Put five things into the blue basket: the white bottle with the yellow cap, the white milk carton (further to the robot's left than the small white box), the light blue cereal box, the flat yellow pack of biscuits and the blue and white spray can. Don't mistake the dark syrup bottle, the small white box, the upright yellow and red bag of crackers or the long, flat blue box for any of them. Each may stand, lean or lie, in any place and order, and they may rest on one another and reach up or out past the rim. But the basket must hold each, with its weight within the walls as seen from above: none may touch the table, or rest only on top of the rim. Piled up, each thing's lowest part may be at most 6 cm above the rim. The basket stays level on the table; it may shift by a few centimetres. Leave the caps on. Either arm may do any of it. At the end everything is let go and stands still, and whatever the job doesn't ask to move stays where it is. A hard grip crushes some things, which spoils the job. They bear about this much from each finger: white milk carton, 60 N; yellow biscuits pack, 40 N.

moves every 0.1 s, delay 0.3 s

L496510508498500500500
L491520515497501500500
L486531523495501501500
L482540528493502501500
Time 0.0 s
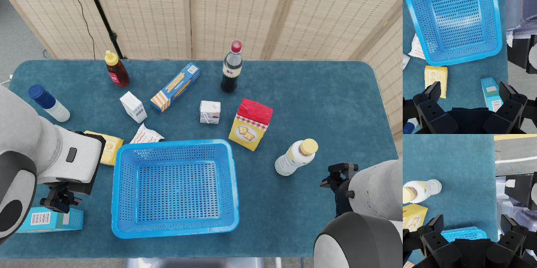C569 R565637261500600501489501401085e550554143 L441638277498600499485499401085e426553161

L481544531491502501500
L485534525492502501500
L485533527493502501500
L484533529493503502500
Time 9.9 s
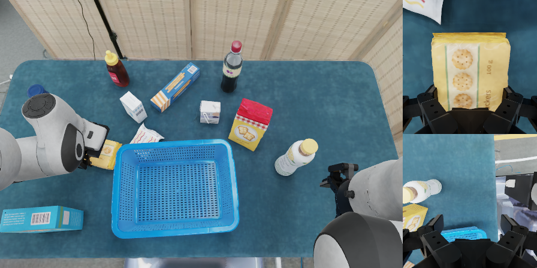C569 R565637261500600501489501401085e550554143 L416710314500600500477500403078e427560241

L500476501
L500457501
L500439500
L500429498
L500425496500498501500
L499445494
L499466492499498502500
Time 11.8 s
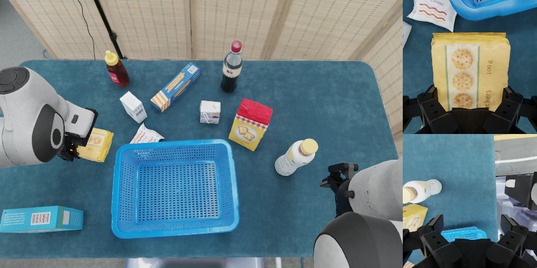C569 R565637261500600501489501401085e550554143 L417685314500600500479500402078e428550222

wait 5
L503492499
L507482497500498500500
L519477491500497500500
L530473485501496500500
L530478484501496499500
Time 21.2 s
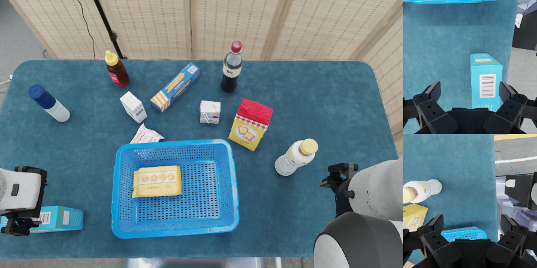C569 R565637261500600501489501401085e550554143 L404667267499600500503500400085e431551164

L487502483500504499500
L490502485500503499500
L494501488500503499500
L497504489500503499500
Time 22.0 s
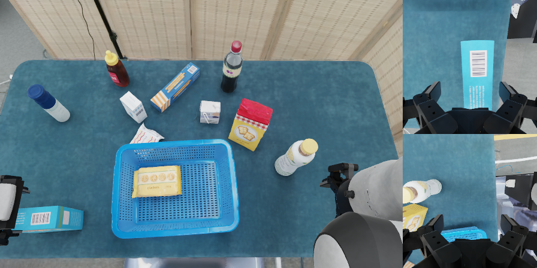C569 R565637261500600501489501401085e550554143 L395668263500600500503500400085e432552163

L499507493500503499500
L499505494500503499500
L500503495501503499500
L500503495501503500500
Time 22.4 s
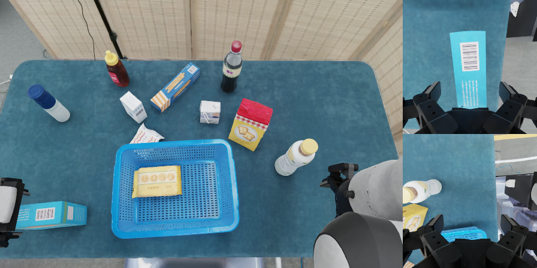C569 R565637261500600501489501401085e550554143 L394669262499600500503500400085e432552163

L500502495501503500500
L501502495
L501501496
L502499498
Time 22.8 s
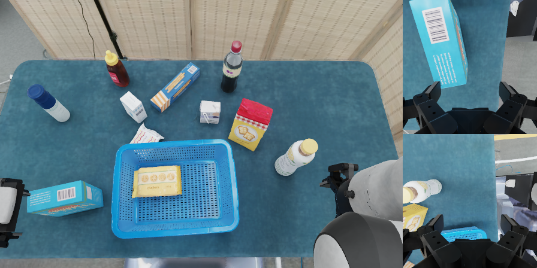C569 R565637261500600501489501401085e550554143 L394670262500600500502500400085e432551164

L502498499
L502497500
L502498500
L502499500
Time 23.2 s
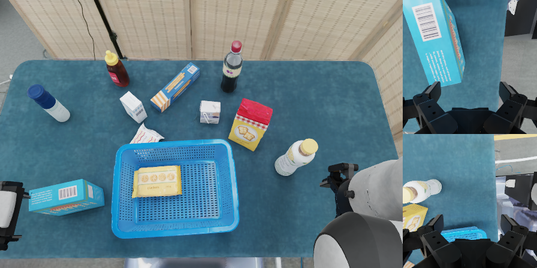C569 R565637261500600501489501401085e550554143 L393671260500600500500500400085e433552164

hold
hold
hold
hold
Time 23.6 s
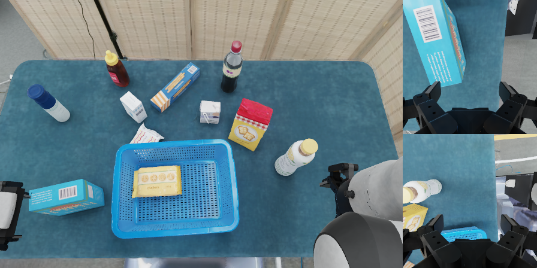C569 R565637261500600501489501401085e550554143 L394671261499600501500501400085e433552163

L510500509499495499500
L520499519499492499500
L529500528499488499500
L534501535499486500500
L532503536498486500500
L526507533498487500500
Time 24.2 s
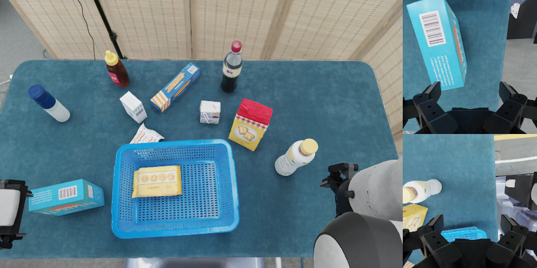C569 R565637261500600501489501401085e550554143 L397670262500600501504501400085e434552163

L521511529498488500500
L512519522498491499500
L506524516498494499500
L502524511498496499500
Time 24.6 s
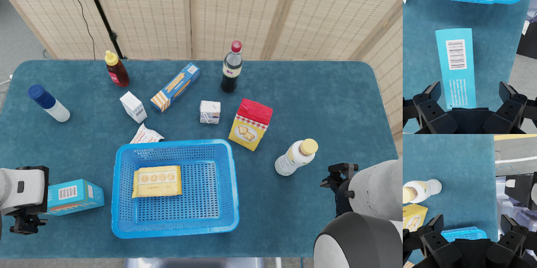C569 R565637261500600501489501401085e550554143 L406671270499600502516502401085e432550168

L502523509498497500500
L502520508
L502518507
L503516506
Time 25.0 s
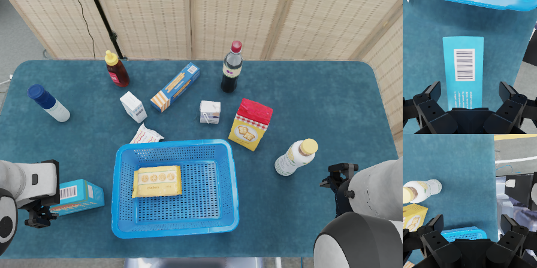C569 R565637261500600501489501401085e550554143 L408676272500600501521501402085e431548176

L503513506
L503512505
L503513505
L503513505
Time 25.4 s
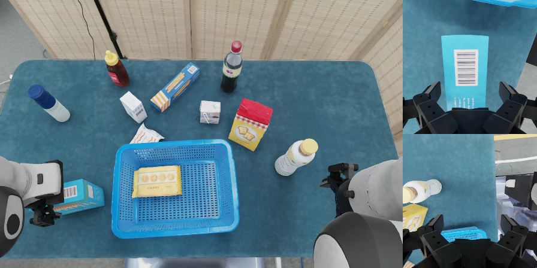C569 R565637261500600501489501401085e550554143 L408680273499600501521501402085e430546182

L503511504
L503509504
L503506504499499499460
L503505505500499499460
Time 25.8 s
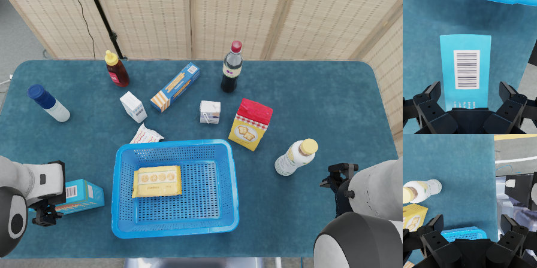C569 R565637261500600501489501401085e550554143 L408682273499600501521501402085e430546184

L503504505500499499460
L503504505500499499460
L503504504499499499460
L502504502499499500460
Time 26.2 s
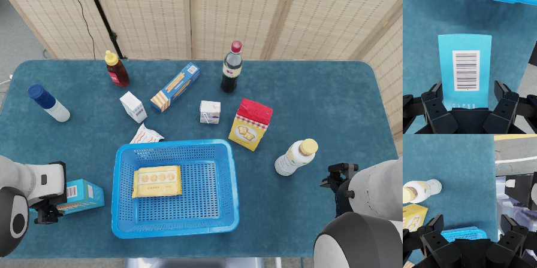C569 R565637261500600501489501401085e550554143 L408683273499600500521500402066e429546185

L502503502499499500460
L502503502499499500460
L502503502
L502504502
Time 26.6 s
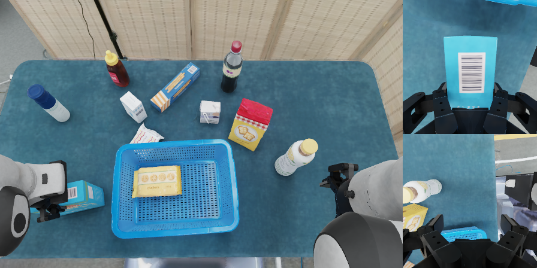C569 R565637261500600501489501401085e550554143 L408683274500600501521501402051e429546186

L502504502
L502504502
L502503502
L502503502
L502503502
L502503502
L502503502
L502503502
L502503502
L502503502
L502491502
L502478502499500500490
L505456501499501500490
L507435502500502500490
L513421501501503500490
L519416499502503501490
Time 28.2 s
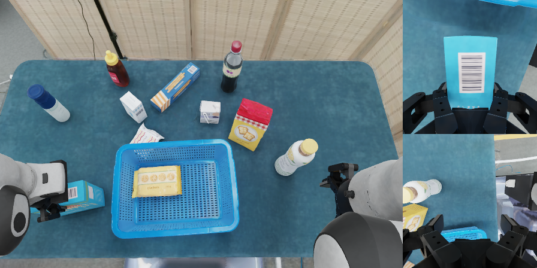C569 R565637261500600501489501401085e550554143 L409682274500600500521500402051e429546184

L528423496502503501490
L535431493502502501490
L540445491501502501490
L541457491
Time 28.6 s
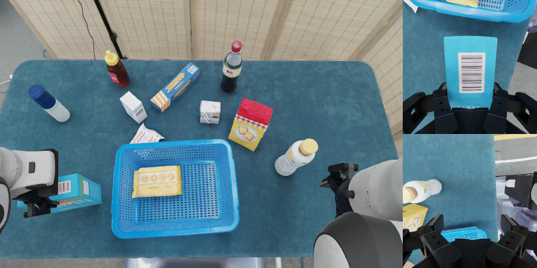C569 R565637261500600501489501401085e550554143 L412664275501600499518499402051e431549170

L539465491500502501490
L540474491
L542478491
L542482491500501501490
